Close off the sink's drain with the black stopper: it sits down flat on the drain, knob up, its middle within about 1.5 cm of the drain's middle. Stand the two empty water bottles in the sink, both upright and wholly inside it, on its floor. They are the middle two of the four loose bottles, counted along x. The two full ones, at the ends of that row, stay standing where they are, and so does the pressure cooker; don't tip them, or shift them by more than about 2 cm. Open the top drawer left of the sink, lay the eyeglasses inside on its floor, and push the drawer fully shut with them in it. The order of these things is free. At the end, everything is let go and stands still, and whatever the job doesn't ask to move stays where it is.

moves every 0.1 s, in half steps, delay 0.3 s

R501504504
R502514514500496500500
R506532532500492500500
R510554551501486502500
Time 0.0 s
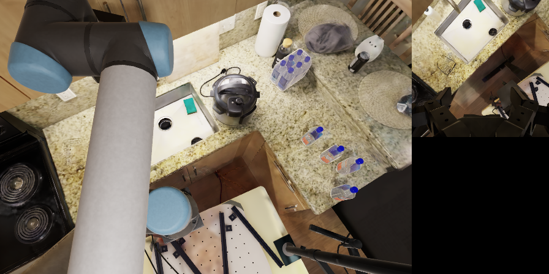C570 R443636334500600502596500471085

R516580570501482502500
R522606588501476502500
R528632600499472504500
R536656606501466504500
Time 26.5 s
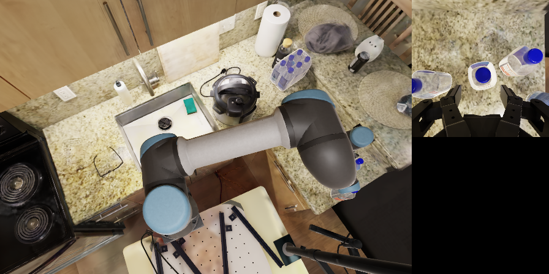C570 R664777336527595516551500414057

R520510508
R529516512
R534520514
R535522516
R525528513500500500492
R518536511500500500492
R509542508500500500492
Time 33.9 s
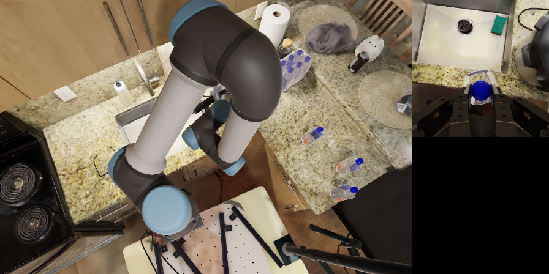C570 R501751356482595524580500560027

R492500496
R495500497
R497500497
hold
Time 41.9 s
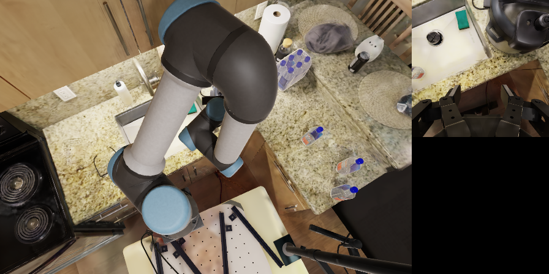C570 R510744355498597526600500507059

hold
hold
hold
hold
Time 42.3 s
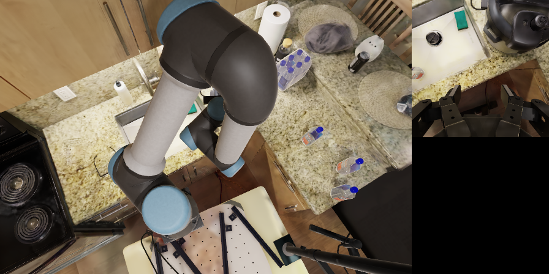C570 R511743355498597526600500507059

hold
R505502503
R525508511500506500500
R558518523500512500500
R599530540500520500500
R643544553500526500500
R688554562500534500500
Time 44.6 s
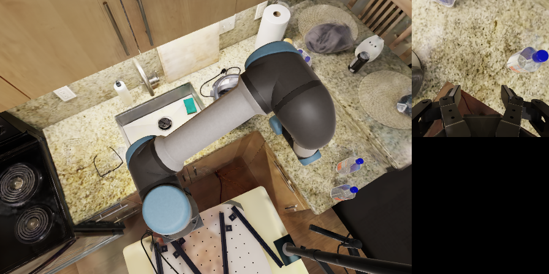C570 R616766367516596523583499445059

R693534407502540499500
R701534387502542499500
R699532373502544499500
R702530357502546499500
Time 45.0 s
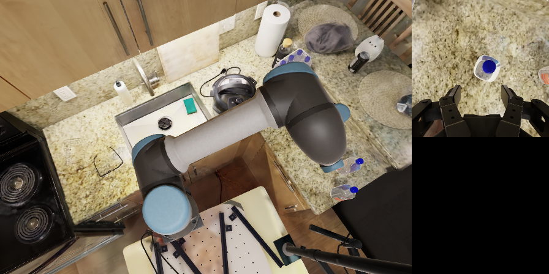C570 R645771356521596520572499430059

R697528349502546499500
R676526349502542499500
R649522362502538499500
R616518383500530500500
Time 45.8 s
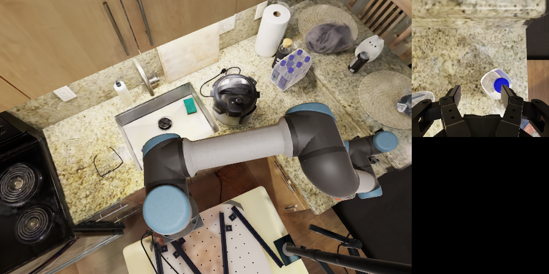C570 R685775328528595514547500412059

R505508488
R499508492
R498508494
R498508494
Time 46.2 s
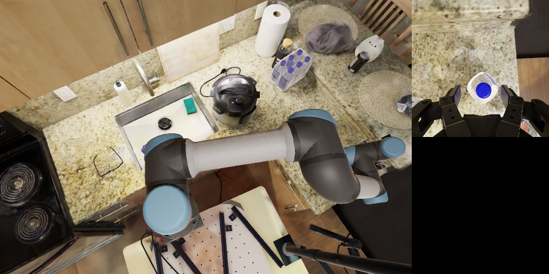C570 R690776323528595513543500410059

R499506496
hold
hold
hold
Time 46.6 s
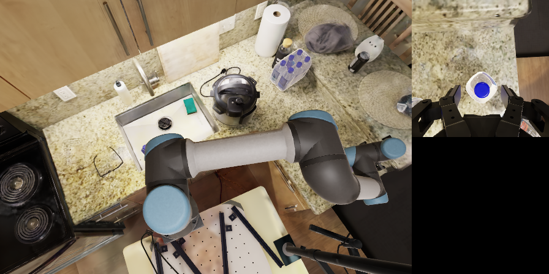C570 R690776322528595513542500409059

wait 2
R500510500499500498491
R500522500499500498491
R500534500499500498491
R500542500
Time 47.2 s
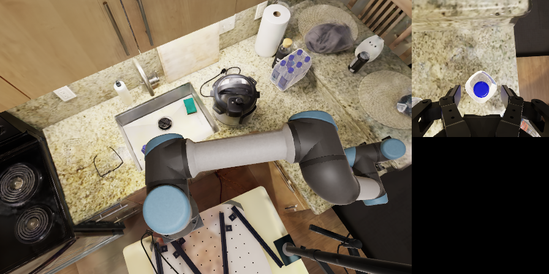C570 R690777322528595513542500409059

R499546498
R499548498
R499536498
R501524497
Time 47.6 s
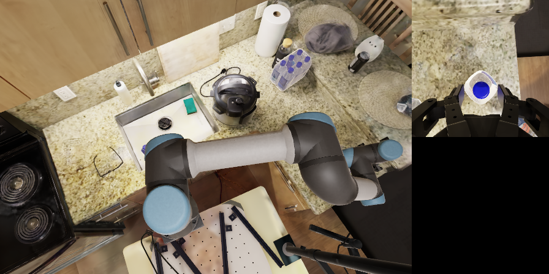C570 R690780322528595513542500409050

R502514499
R502506499500500500460
R502502499500500500460
R502502499500500500460
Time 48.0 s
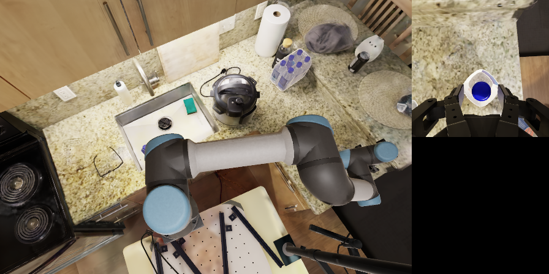C570 R690785322528595513542500409050

hold
R500500500500500500463
R500500500500500500473
R497500499500500500473
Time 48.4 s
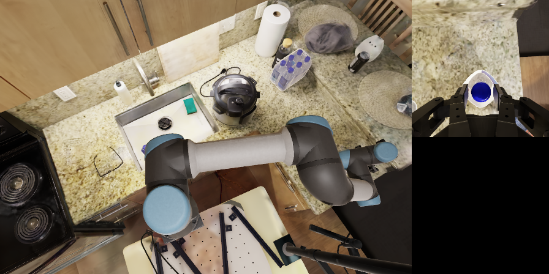C570 R690785322528595513542500409027

R497500499500500500473
hold
hold
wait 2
R492472502
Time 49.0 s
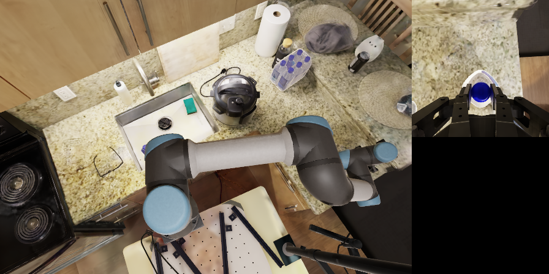C570 R690786322528595513542500409027

R485442505
R452412513
R424388524
R393380534
R372378541
R396404535
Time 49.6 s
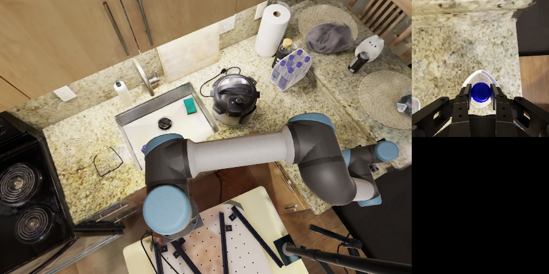C570 R687780322528595513542500409027

R390406537
R384404539
R370398542
R359390545
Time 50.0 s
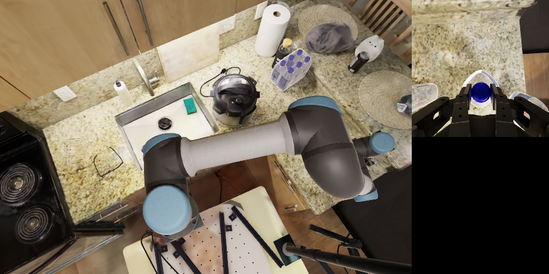C570 R675768326528595513542500409027

R390412535
R390414535
R392414537
R417432529
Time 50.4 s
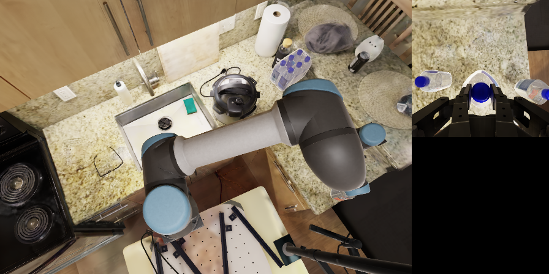C570 R658756331528595513542500409027

R440448521
R465466515
R482480510
R492486507
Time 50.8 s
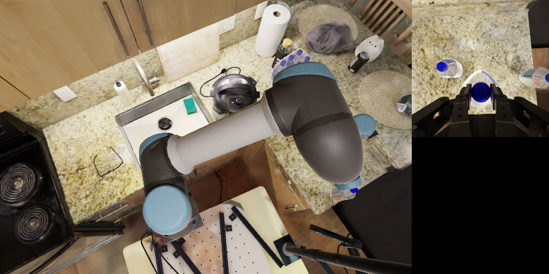C570 R647748334528595513542500409027

R497490505
R499492504
R501494504
R503496501
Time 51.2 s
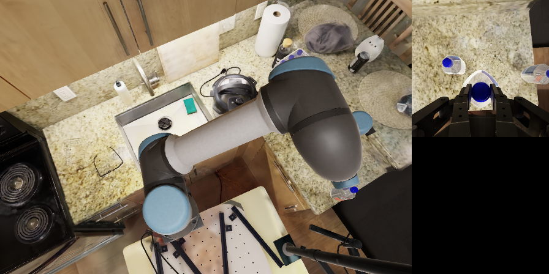C570 R645746335528595513542500409027

hold
hold
hold
hold
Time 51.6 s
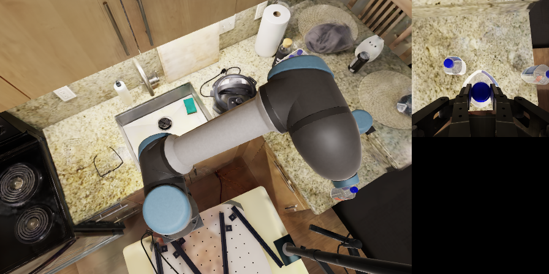C570 R644745335528595513542500409027

R493504504499498503490
R469510521499488503490
R429518546497472503490
R379526575495454504490
R326534598495434504490
R275538616493416504490
R311530592495430504490
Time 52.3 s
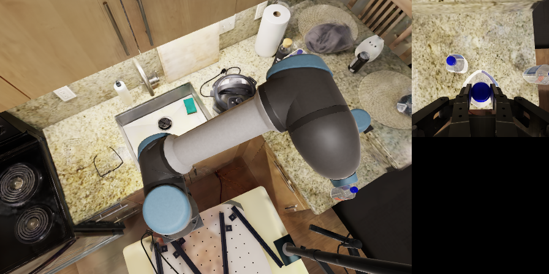C570 R640747338527595514548500412027

R276532595495420504490
R242530591497410505490
R286524573497426503490
R245522569499412504490
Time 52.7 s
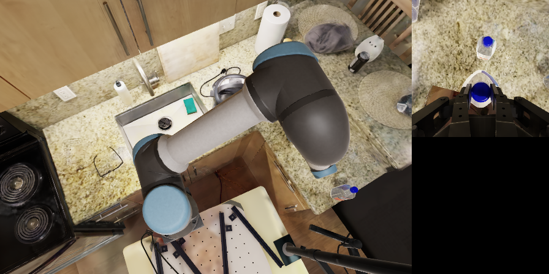C570 R619750350521596518570499428027

R212518559499402504490
R264512544499420503490
R229508532501408502490
R208502518503402501490
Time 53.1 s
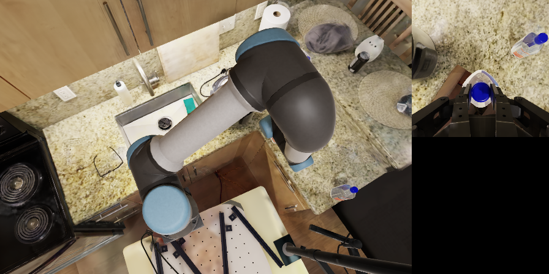C570 R588754360511597523592499460027

R265498508503420501490
R242494494505412503490
R237486479505410503490
R292488479505428503490
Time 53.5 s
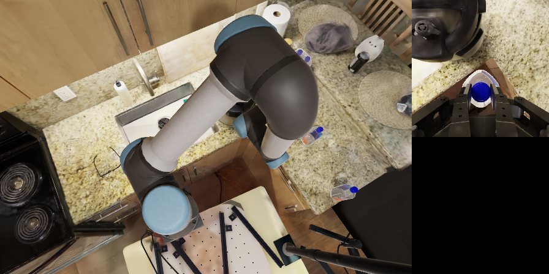C570 R555755364500597525600500498027

R284482468505426503490
R292480460507428502490
R298478453507430502490
R321478452507436502490
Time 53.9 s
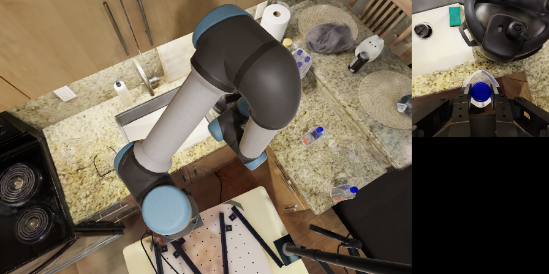C570 R527754363491596526595501531027

R361480459505450503490
R409486470504468501490
R446492482503482501490
R470496491503490501490
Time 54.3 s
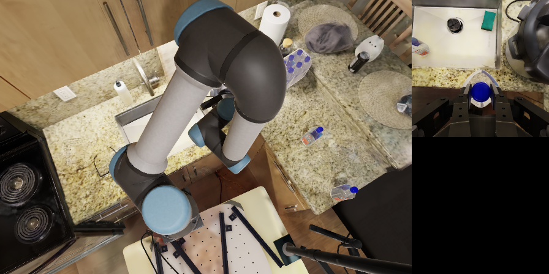C570 R505751358483595524583500556027

R484498495
R491498497
R495500497
R495500497
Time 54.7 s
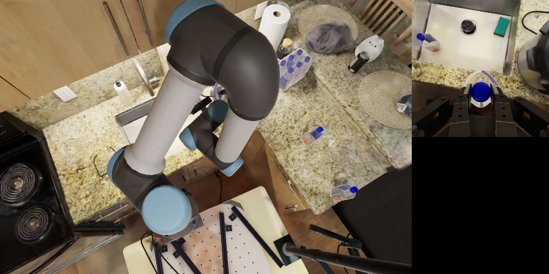C570 R498750356481595524579500562027

hold
hold
R497508505
R486528523
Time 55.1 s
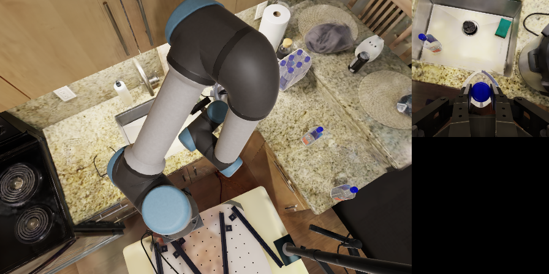C570 R498750355481595524578500563027

R467562548497498499490
R442604575497496499490
R407648595497494497490
R369690603497492499490
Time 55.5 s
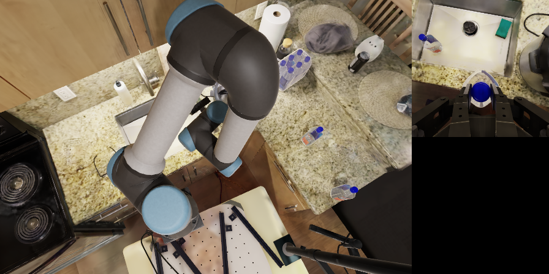C570 R497751356480595524578500563027

R387660580497494499490
R358684569499494498490
R331704548499494498490
R361664532
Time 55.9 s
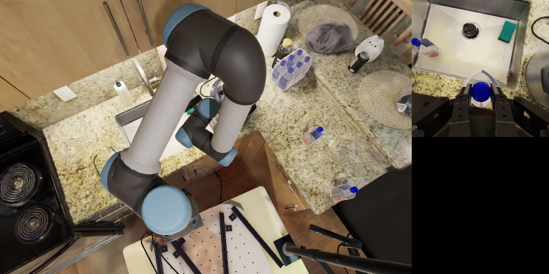C570 R485769368480595523576500565027

R338684512500494500490
R328690488
R362652483
R361652467503496501490
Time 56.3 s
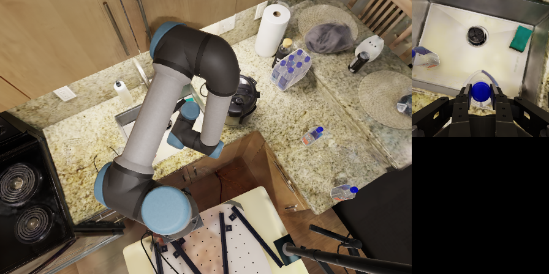C570 R468790374480595522574500567027

R376636460
R399612461
R430580470
R458550480
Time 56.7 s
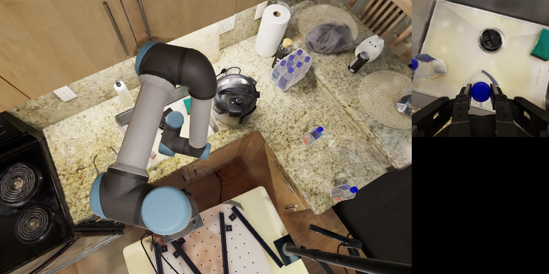C570 R450809371479595522573500568027

R477528488
R490516495
R497508499
hold
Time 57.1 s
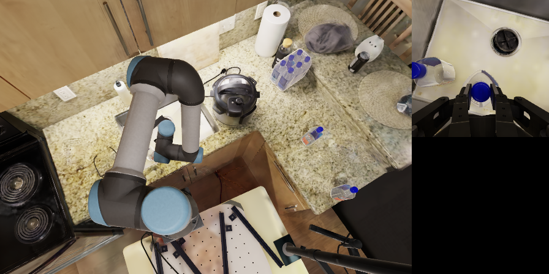C570 R441818368479595523573500569027

R505498503
R505496503
R505496503
R503496501
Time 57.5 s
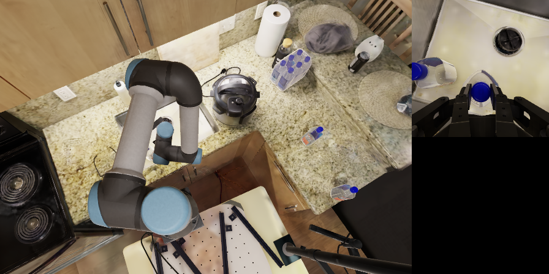C570 R440820367479595523573500569027

R503496501
R503496501
hold
hold
hold
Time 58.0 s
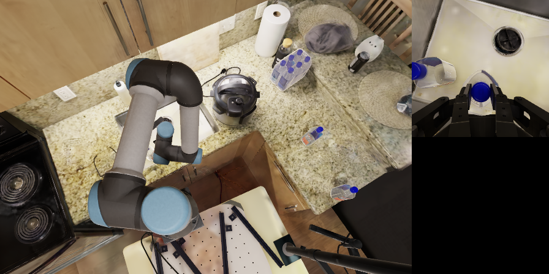C570 R441819367479595523573500569027

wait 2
R498512501
R498522501
R498526501
R497526499
R499520496500498500528
R499512496498498501528
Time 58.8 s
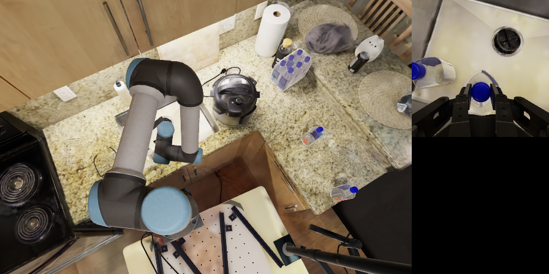C570 R441820368479595523573500569027

R499508496498498501528
R499504496498500501528
R499504498500500500523
R500502500500500500508
